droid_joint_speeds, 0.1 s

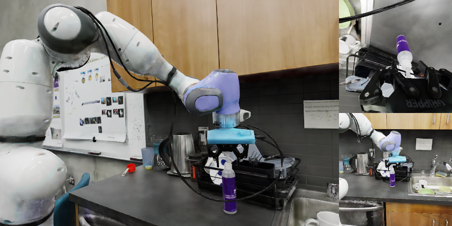R joints 0 5 -33 -120 26 134 -70, 538 -282 173, 31 13 -94, -36 93 1, 66. Camera -170 -551 387, 81 59 -2, 59 -81 -5

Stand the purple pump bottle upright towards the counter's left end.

[0.00, 0.01, 0.00, 0.00, 0.01, 0.01, 0.00, 0.25]
